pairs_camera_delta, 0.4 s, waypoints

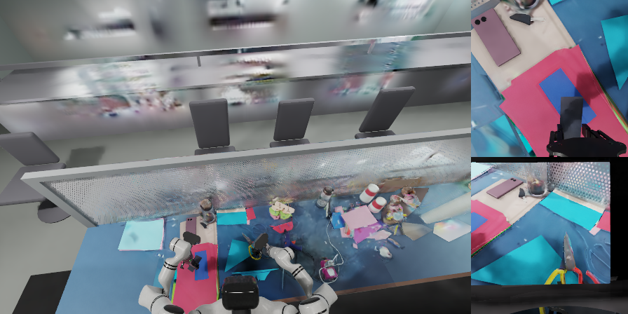R 128 562 1267, -34 28 90, 74 -51 44, 39. L -239 613 1154, 3 67 74, 90 31 -31, 38. Camera 1375, -3 -67 -74

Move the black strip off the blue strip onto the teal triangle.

R: position x=-127 y=+72 z=-77 rotation rx=-0.7 ry=-15.5 rz=-16.2 grip=-39 | L: position x=-2 y=-2 z=+0 rotation rx=+0.3 ry=-0.1 rz=+0.1 grip=-5
